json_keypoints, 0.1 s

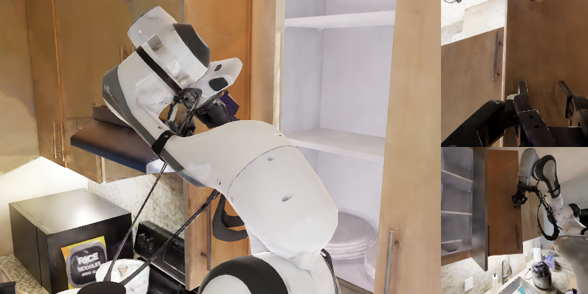R 376 48 339, 60 -24 -77, 38 93 0, 36. Camera -229 -546 545, 63 75 -21, 76 -65 0
{"arm": {"points": [304.2, 77.0, 431.4, 365.2, 22.3, 339.4, 386.2, 74.1, 339.4]}}

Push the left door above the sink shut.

{"arm": {"points": [334.6, 52.1, 426.9, 395.9, -3.7, 335.6, 417.3, 48.3, 335.6]}}
